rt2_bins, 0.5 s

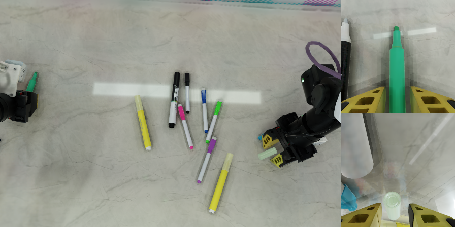R 339 -222 19, -20 37 -91, -90 -43 3, 26. L 452 366 14, 58 -9 -81, -14 -99 1, 23. Camera 149 3 755, 35 1 -94, 4 -100 0

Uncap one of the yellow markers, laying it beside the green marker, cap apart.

0 127 149 167 148 121 147 183 118 91 166 129 129 143 190
